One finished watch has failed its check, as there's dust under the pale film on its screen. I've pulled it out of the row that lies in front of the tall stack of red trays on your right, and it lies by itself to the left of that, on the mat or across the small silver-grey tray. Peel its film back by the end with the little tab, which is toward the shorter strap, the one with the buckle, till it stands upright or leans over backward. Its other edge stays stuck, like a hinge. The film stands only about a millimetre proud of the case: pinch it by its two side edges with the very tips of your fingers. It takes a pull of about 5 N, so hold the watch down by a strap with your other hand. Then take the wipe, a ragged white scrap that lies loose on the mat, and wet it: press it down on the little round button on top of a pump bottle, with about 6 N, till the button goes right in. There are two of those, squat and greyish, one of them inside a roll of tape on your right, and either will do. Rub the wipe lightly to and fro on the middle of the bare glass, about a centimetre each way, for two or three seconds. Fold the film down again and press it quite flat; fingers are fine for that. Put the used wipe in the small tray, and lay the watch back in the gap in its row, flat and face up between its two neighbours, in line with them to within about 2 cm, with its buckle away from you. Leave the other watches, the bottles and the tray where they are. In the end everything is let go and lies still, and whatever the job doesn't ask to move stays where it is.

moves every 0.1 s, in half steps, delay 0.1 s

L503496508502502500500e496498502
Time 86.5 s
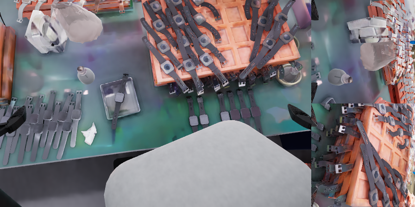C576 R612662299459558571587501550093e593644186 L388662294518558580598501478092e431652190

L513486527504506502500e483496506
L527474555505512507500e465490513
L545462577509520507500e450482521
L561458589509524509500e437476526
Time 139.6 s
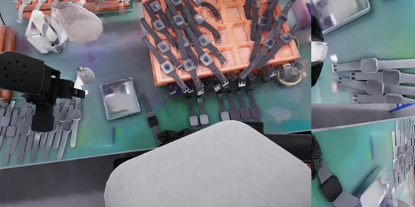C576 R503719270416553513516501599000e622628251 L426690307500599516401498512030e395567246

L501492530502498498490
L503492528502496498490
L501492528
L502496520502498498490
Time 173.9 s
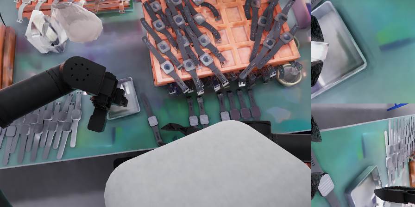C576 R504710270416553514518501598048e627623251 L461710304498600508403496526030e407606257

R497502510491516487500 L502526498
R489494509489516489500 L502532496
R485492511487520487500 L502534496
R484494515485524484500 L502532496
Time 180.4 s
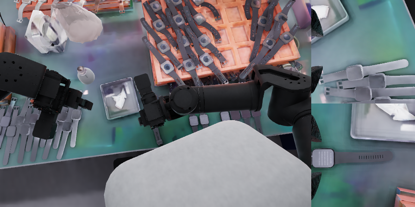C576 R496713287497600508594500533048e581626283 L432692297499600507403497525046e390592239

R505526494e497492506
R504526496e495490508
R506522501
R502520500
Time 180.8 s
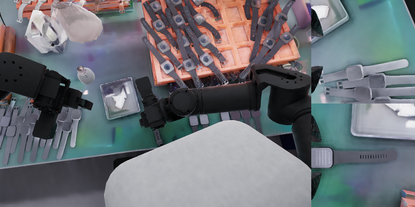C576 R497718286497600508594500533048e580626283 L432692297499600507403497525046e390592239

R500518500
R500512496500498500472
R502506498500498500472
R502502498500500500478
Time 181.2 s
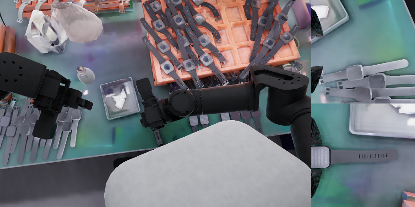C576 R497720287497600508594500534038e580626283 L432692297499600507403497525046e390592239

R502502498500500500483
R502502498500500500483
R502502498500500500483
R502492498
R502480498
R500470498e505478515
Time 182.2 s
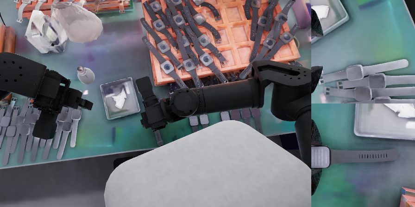C576 R498714285497600507594500534038e581622286 L432692297499600507403497525046e390592239

R500470500e496472518
R498470498496500500490e494468519
R501470492492498497490
R501472494492498497490
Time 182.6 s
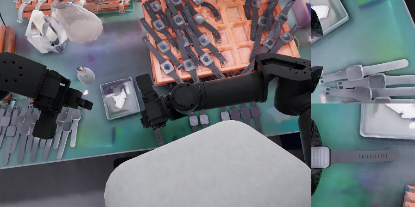C576 R499708283499600500594500533038e581618288 L432692297499600507403497525046e390592239

R498482502
R497492506e497486508
R498496504e497488506
R498496502
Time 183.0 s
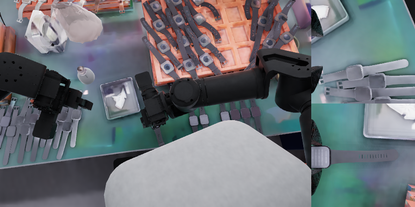C576 R499706283500600499594501533038e581616289 L432692297499600507403497525046e390592239

R498496500
R498496500
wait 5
R500500498502484500490
R500500496500466500490
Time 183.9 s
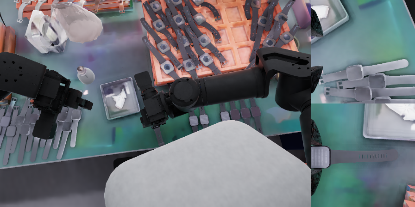C576 R499706282500600499593501536038e580615290 L432692297499600507403497525046e390592239

R502502500500462500490
R504502504502464500490
R506502503502462498490e476470516
R506502503502462498490e475470514
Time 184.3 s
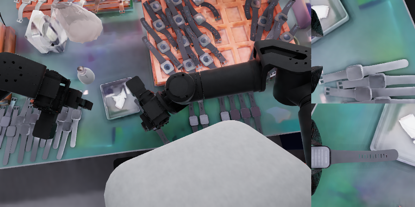C576 R499706281499600499580501561038e577611292 L432692297499600507403497525046e390592239

R512502505502462500490
R518502504500462500490
R524502504500462498490
R525502507502462498490
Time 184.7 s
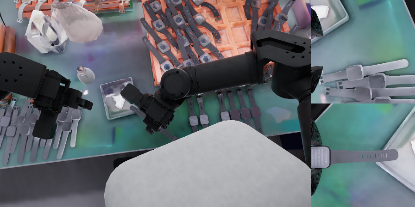C576 R502706280499600499558501581038e574606294 L432692297499600507403497525046e390592239

R528502505502464500490
R530502503500466500490
R524502502500478498490
R524500502500480498490
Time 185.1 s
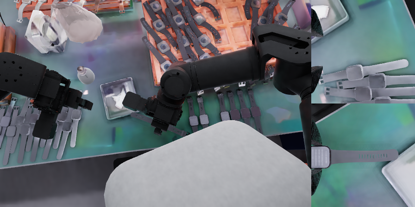C576 R507706281500600500535500594038e574603295 L432692297499600507403497525046e390592239

R528500501500474500490e514502497
R528500503500476500490e518504498
R524502498498478502490
R526502499500476500490
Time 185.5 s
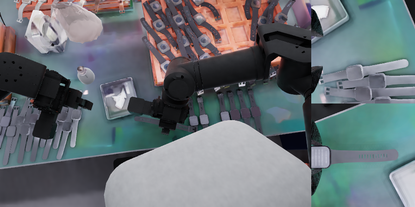C576 R512706282500600500519500598038e575602295 L432692297499600507403497525046e390592239

R530500499500476500490
R516498498500486500490
R518498502500486500490
R524500502500480500490
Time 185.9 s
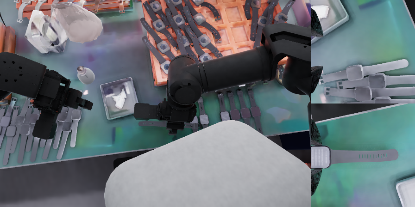C576 R517706281500600500502500600038e579601295 L432692297499600507403497525046e390592239

R530500503500478500490
R522500502500484500490e510472505
R526500501500484500490e509466507
R534500505500478498490
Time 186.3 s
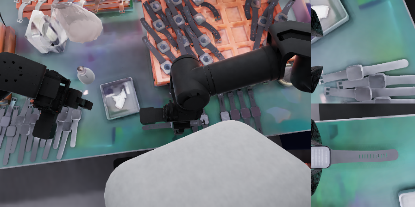C576 R521706281500600500490500600038e581599296 L432692297499600507403497525046e390592239

R536502502500478498490
R528500501500482498490
R528500501500482498490
R530500505500480500490
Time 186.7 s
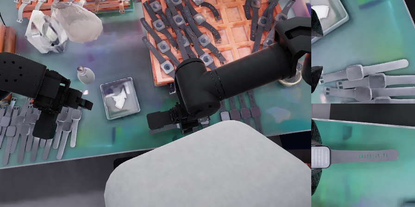C576 R526706282500600500474500596038e584593296 L432692297499600507403497525046e390592239

R536502504498480500490
R532502503500484498490
R532502503500482498490
R532502501500478500490
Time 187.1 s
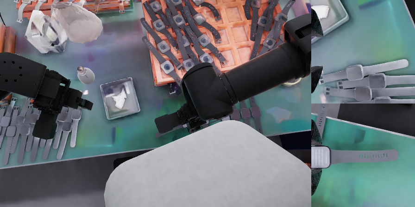C576 R531706283500600500462500592038e588589296 L432692297499600507403497525046e390592239

R540502504500480498490
R534502501500484498490
R532502505500482498490
R534504503498480498490
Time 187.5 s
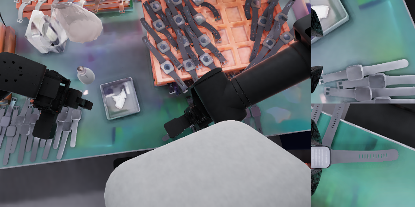C576 R537706284499600500447500585038e591582295 L432692297499600507403497525046e390592239

R538504506500478498490
R532502505500484498490
R534504503500484498490
R534504505500478498490
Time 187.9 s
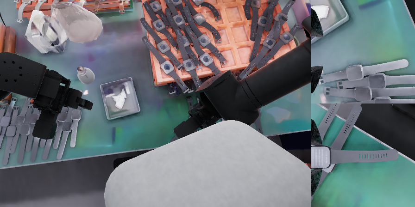C576 R542706285499600500435499576038e592577295 L432692297499600507403497525046e390592239

R540506502500478496490
R530504503500484498490
R528504501498482498490
R532506505500478498490
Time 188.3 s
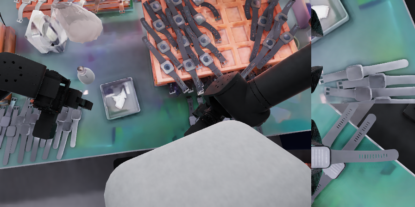C576 R547707285500600500424500565038e593573294 L432692297499600507403497525046e390592239

R537508508500476498490
R528506505500486498490
R527504509502488496490
R523504506500480498490
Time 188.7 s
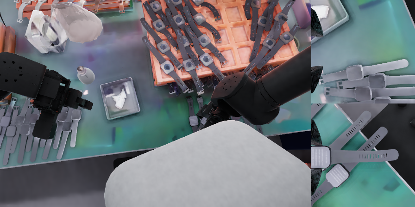C576 R551708286500600500417500556038e593569293 L432692297499600507403497525046e390592239

R528506505500480498490
R527506509500484498490
R523506506500484498490
R521504508502484498490e510498497
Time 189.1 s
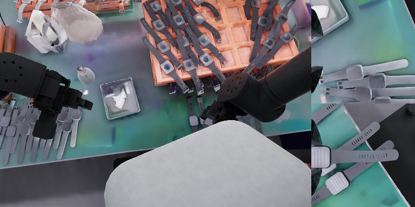C576 R555709286500600499410500543038e592567293 L432692297499600507403497525046e390592239

R519504506500484500490e517502496
R520506502500486500490
R519504508502488498490
R516504504500488498490
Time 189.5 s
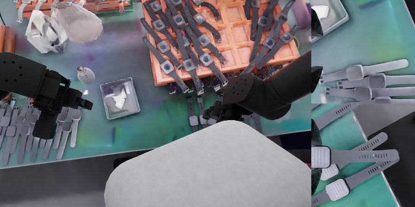C576 R558710287500600500405500532038e593566293 L432692297499600507403497525046e390592239

R513504507500486498490e512502497
R513504507500488498490e519506494
R512504503500490500490
R512504501500490500490
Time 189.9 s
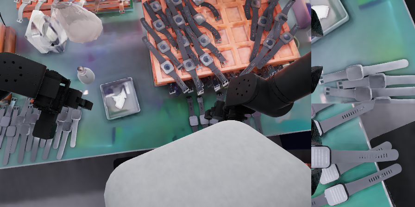C576 R560710287500600500403500523038e594566292 L432692297499600507403497525046e390592239

R514504503500490500490
R510502505502492500490e521508494
R511502507502488498490e523510494
R508504501500486500490
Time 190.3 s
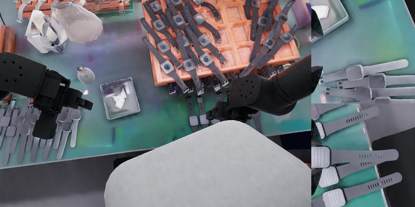C576 R562710288500600500401500514038e595566292 L432692297499600507403497525046e390592239

R508504503500484500490
R512506503500484498490
R512504505500488498490e521510494
R512502505500478498490e523508492
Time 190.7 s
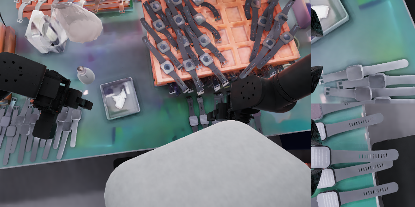C576 R562711288500600500400500503038e596566292 L432692297499600507403497525046e390592239

R508504503500466500490
R506502505502478500490
R508502505e506502499
R504502502
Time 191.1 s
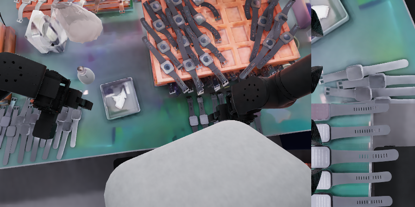C576 R563711288500600501401500487038e597567291 L432692297499600507403497525046e390592239

hold
hold
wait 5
R499506506494498499490
R497512510490498499490
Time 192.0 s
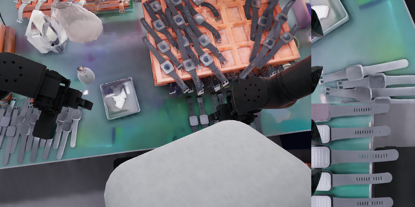C576 R564712287501600498401500487038e598568291 L432692297499600507403497525046e390592239

R494514519490498499490e500522504
R494514516488496499490e504528504
R494520516
R495526512
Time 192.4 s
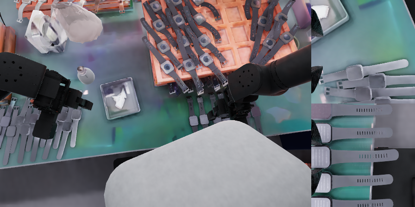C576 R563715291502600492401500485038e597572292 L432692297499600507403497525046e390592239

R498522500
R498514500e514522497
R498508500e521518494
R498506500
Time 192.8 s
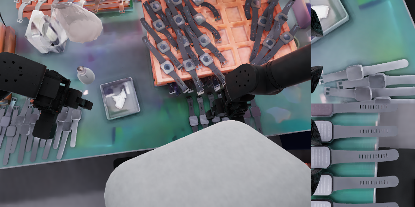C576 R563718291502600491401500485038e597575293 L432692297499600507403497525046e390592239

R498502500500500500514
R498500500500500500507
R498500500500500500505
hold
